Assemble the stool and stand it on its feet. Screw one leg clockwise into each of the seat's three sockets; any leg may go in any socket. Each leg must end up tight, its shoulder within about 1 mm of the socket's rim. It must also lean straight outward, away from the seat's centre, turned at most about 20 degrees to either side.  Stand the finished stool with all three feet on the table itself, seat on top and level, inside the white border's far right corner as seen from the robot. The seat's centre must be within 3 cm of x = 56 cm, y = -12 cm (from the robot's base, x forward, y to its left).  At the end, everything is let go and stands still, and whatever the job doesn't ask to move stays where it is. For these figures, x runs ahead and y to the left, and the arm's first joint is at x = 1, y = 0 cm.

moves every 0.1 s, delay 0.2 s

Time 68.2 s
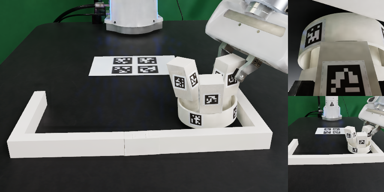C526 R533554386452586481540502408034e552443490

R463487501517506462490
R465495501516505462490
R464501498515505461490
R462503497514506460490
R463510497512506462490
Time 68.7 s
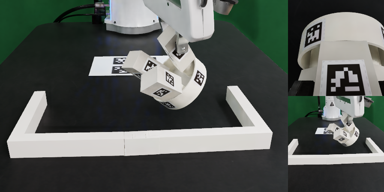C526 R509544387524596516531508405034e511425473

R465516497511506464490
R477518496508504475490
R486517496505502485490
R499509496501500495490
R504504498
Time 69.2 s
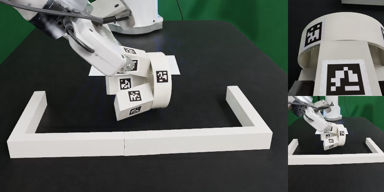C526 R492552387570566526527509404034e493437458

hold
hold
R499499499500500500522
R499499499500500500522
R499499500500500500518
hold
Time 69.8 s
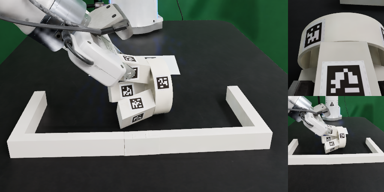C526 R493553386571565526528509404053e491439456

hold
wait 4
R500501500497500509500
R500502500495499518500
R504501502490497532500
R506501503488496540500
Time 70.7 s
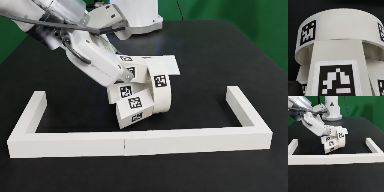C526 R492554386563574524527508404054e496437459

R504503504487496544500
R502503505488496543500
R497503503488496544500
R497500503488496544500
R499500502490497541500
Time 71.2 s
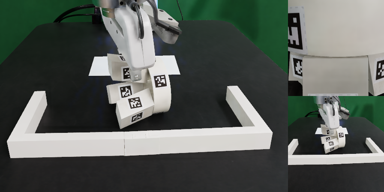C526 R494554387493600506529507405054e520431471

R498499500491498537500
R496498499494499525500
R497496498496499514500
R496495498499500504460
R495494497500500502460
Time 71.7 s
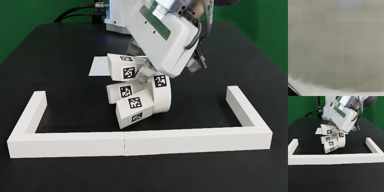C526 R494555388444583492529510405054e547442481

R500498499500500500460
R501498499500500500465
R501498499500500500465
R501498499500500500465
hold
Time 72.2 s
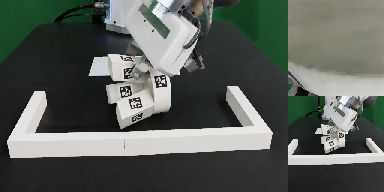C526 R493554387442581492529511405035e548443481

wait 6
R497496499500501499490
R495492499500501497490
R487487497503501484490
R481485496507501472490
R472489491510500462490
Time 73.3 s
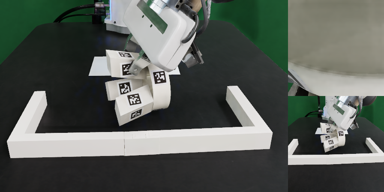C526 R492552387448585494528510405035e540439479

R472498490510500462490
R488508493506500476490
R489515492506499475490
R489517493509499468490
R473519489511500457490
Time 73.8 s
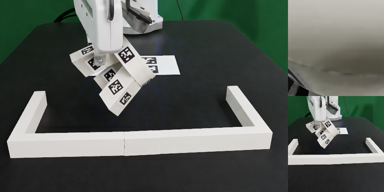C526 R482550385500600508533508406035e507429468

R462519487511500458490
R479528488511500461490
R484533488510499465490
R486529491507500476490
R487521493504500486490
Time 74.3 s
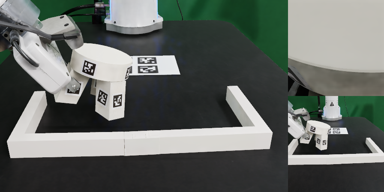C526 R469562382565571526536501407035e483446453

R499509494501500496490
R505505496
R500503500
R498503501
R498502501501500500528
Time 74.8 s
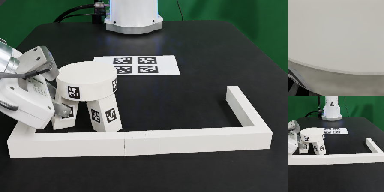C526 R467568381574561528536500407034e473461448

R498502500501500500528
R498502500500500500523
R498502500
hold
hold
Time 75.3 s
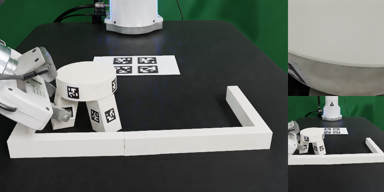C526 R466568381574561528535500406060e472461448

hold
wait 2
R495494498
R489489496
R479474492
R474464491
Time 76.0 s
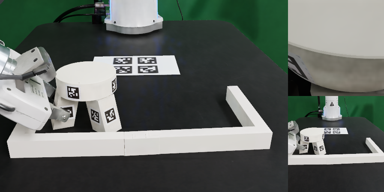C526 R464567380574562527535499406060e471461448

R480467493
R488476496
R498493499
hold
hold
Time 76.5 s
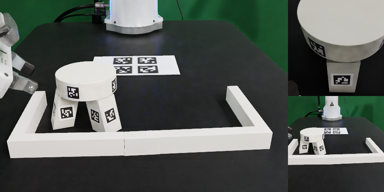C526 R456554377574561527535499406060e467459450

hold
hold
hold
hold
hold
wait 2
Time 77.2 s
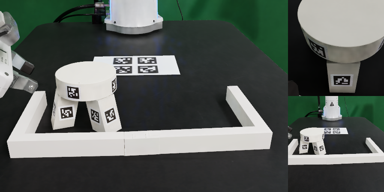C526 R456554377574561528535500406060e468459450

hold
hold
hold
hold
hold
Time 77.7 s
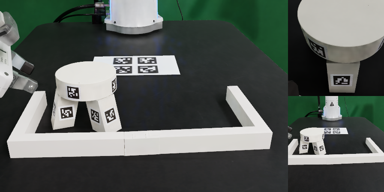C526 R456554377574561528535500406060e468459450

done
